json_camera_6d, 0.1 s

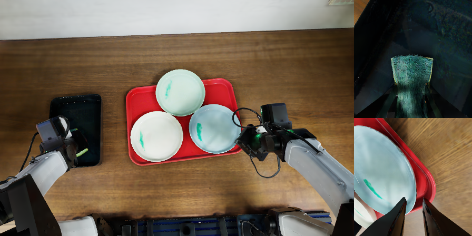R 211 83 758, -29 13 95, 72 68 12, 23. L -360 81 791, -28 -8 96, 84 -51 20, 34. Camera 790, -1 -36 -93
{"right": {"position": [0.211, 0.083, 0.758], "rotation": [0.630, -0.721, 0.289, 0.722, 0.681, 0.125], "gripper": 0.023}, "left": {"position": [-0.360, 0.081, 0.791], "rotation": [-0.471, -0.857, -0.208, 0.837, -0.509, 0.200], "gripper": 0.034}}

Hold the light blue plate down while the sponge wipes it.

{"right": {"position": [0.208, 0.085, 0.769], "rotation": [0.628, -0.722, 0.290, 0.723, 0.680, 0.125], "gripper": 0.023}, "left": {"position": [-0.361, 0.070, 0.767], "rotation": [-0.470, -0.857, -0.213, 0.839, -0.508, 0.196], "gripper": 0.023}}
